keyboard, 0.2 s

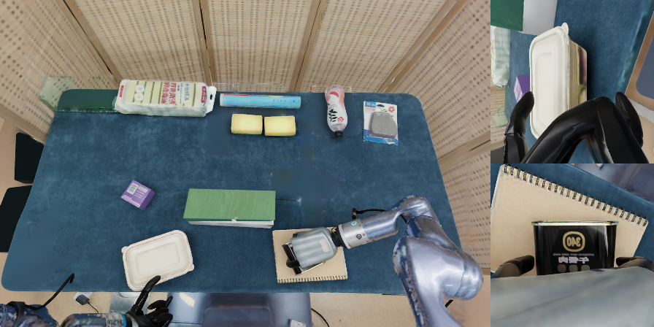R 184 803 40, 9 99 -13, -92 4 -39, 92, tips -12 79 135, -18 156 142, -26 78 90, -36 77 70, -51 84 61. L -211 797 -56, 8 56 82, 18 81 -56, 89, tips 27 72 133, 40 149 140, 37 73 85, 46 78 65, 62 74 56. Camera 859, 1 93 36, 100 -1 0

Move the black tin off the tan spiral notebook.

L> z7
